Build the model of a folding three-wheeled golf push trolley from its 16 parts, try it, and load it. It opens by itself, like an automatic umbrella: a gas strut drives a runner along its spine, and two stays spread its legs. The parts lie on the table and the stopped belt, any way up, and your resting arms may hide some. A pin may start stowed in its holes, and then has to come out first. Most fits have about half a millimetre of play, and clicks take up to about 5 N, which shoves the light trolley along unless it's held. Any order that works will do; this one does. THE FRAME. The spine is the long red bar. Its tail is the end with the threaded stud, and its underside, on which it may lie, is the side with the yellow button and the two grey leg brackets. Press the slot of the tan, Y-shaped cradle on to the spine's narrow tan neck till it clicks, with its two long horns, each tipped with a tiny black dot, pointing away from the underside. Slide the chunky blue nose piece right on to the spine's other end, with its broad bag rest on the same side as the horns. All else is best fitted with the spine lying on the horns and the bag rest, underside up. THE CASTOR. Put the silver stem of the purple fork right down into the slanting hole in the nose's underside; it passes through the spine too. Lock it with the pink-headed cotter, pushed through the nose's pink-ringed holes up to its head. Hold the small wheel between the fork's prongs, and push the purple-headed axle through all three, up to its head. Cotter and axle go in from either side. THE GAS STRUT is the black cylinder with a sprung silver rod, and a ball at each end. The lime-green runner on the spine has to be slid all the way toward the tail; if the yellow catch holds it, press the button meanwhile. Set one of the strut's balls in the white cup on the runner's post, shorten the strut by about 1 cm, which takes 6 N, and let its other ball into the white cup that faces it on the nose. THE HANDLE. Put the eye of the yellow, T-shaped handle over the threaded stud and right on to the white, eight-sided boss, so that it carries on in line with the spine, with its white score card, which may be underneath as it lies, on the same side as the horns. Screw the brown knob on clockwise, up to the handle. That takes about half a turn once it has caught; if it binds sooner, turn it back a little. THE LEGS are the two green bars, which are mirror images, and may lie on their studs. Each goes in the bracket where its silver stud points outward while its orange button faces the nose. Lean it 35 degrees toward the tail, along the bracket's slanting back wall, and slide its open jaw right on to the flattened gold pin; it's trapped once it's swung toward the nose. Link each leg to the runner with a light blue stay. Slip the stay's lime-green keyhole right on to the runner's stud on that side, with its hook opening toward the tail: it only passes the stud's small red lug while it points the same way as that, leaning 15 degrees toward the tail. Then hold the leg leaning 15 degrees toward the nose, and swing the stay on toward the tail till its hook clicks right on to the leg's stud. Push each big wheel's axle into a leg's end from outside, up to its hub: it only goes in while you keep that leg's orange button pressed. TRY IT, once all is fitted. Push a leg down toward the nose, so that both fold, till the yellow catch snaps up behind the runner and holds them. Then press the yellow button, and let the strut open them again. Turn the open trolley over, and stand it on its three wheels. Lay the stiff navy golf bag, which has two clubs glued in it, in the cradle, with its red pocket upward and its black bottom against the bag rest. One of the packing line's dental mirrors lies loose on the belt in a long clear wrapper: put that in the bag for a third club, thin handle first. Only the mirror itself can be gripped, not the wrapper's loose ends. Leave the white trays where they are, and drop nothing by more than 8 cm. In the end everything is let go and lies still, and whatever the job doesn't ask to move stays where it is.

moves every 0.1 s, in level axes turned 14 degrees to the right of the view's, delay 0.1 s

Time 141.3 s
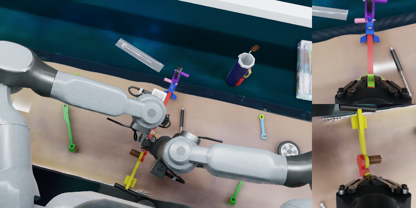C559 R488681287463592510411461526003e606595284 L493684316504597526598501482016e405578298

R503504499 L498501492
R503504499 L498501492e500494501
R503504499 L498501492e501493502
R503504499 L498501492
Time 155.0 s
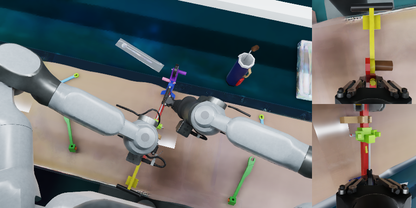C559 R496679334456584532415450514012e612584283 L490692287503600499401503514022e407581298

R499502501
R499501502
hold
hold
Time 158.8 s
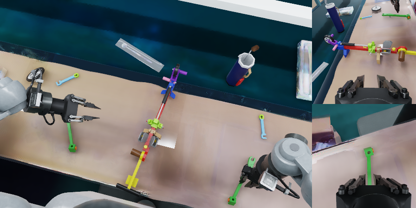C559 R582686275494597475405503532021e639569233 L444662303572566522518513403032e359566215

L465497493491483492500
L472496494495491495500e503487485
L475497497499497499500e502489492
L486497500
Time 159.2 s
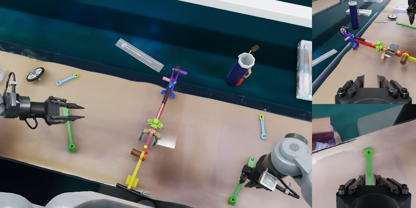C559 R582686275494597475405503532021e639569234 L432661300574561529537500407032e360562206

L494498501
hold
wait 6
R500507499
R499515497501500500500
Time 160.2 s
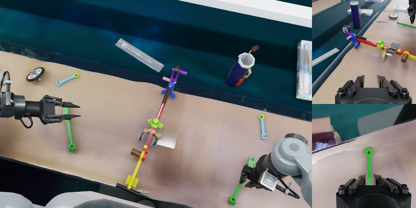C559 R582687276494597475405503532021e639570234 L430660300573561530537501407032e360561205

R499519494
R499519493501499500500
R499517495
R498515494
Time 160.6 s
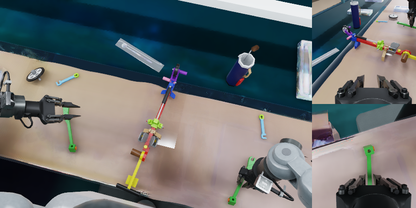C559 R582694275495597477405502531021e639570236 L430660300573561530537501407032e360561205

R499508496500500500479
R500502498500500500479
R500500499500500501488
R500500499500500501492
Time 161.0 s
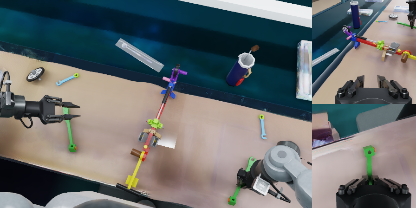C559 R582697274494597477405502531010e639571237 L430660300573561530537501407032e360561205

R501500499500500500491
R501500499500500500491
R500489500
R500479500
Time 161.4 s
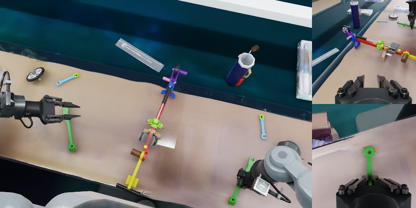C559 R582696273494597477405502531010e639571236 L430660300573561530537501407032e360561205

R495470504501501502491
R492467504500502503491
R471465504499506510491
R451464505498510516491
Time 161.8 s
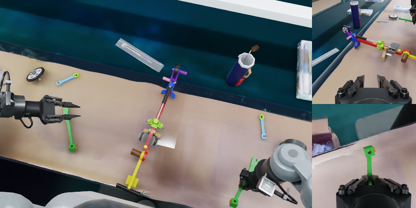C559 R579685272490596475406499534010e640569231 L430660300573561530537501407032e360561205

R441469504497511517491
R437474504497510516491
R434477502496509516491
R433479501496509516491
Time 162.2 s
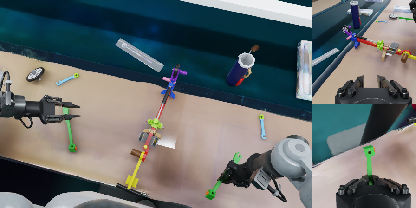C559 R555674273463589473416480550010e639569231 L430660300573561530537501407032e360561205

R433481499496509515491
R432482496496508515491
R432482495496508515491
R432482494496508515491
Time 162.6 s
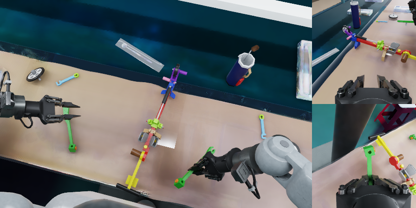C559 R527666274440577477431465563010e638570239 L430660300573561530537501407032e360561205

R432481493495508516491
R432481492495508516491e488507537
R432482493495508515491e485510540
R432482492495507515491
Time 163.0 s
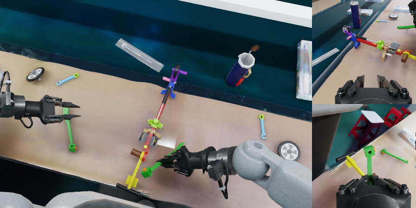C559 R500658274422560484450456575010e634574251 L430660300573561530537501407032e360561205

R432482493495508517491
R432483493495508518491
R443490496495508517491
R452496500494508516491
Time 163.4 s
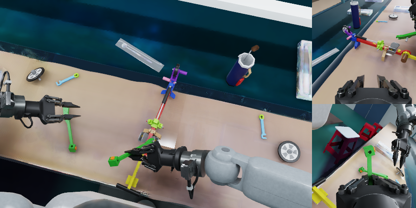C559 R474651274408538493473451583010e626583265 L430660300573561530537501407032e360561205

R474505503496506510491
R490510505498503506491
R499507505499501503491
R500504503
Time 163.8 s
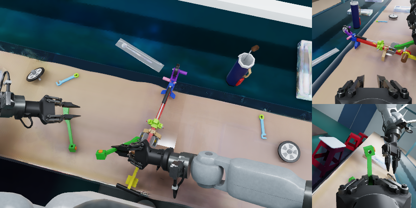C559 R465653276403526499486452587010e620593270 L430660300573561530537501407032e360561205

R499499500
R499498500
R499498500
R499498500
R499498500
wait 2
R500501502
R501503503
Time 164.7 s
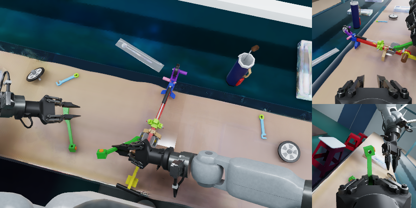C559 R465654276403525498486452587010e620594271 L430660300573561530537501407032e360561205

R502506505
R502507505
R501505503
R501503501
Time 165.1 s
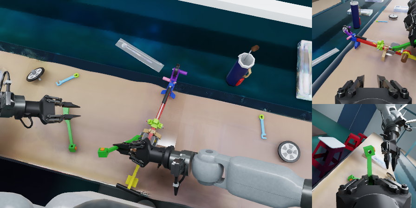C559 R465655278403525498486452587010e619594271 L430660300573561530537501407032e360561205

hold
hold
R501502500
R501502500
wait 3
R501502500
R501503501
R501502501
hold
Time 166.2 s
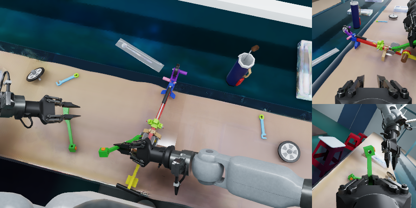C559 R466656278403525498486452587010e619594271 L430660300573561530537501407032e360561205

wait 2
R501502500
R502503501
R503506503500501499491
R504507505
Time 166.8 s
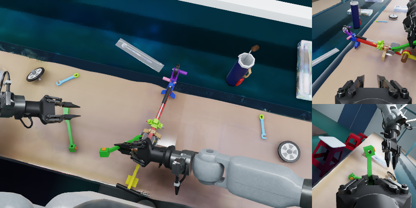C559 R466657278403525498486452587010e619594271 L430660300573561530537501407032e360561205

R505508506
R505508506
R504506504
R504506504
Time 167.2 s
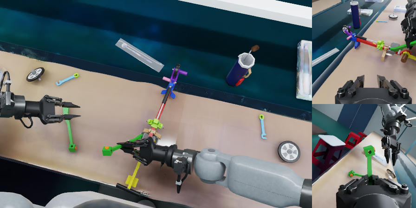C559 R467659280403526499486452587010e620594271 L430660300573561530537501407032e360561205

R504506504
R504506504
R503505503
R503505503
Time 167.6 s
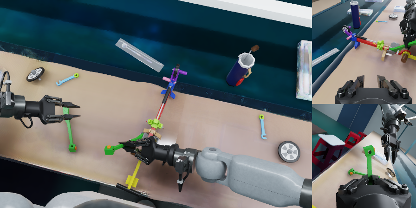C559 R468661281403525499486452587010e620594270 L430660300573561530537501407032e360561205

R502504502
R501502501
hold
hold
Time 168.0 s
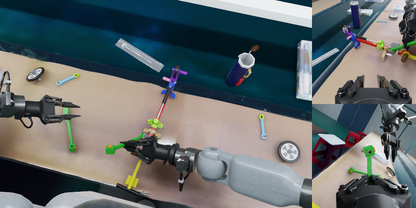C559 R469662282403526499486452587010e620595270 L430660300573561530537501407032e360561205

R501502501 L497492503503501501500
R502503502 L494484506506503501500
R501500507494503501491 L493487510515507504500
R500498512489506501491 L493495512523510507500
R500497516486508501491 L494500511524511508500
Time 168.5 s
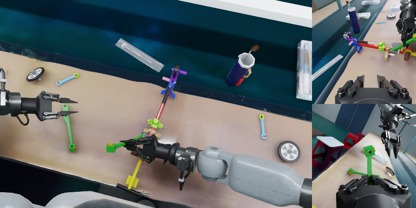C559 R469661283403524500489457590010e620595270 L428656304573559534529518406032e361561203

R500497518484509501491 L495502510524511509500
R501498518484509502491 L494504511524510510500
R501499519484509502491 L493505511523510511500
R502500519483509501491 L492506511523510512495
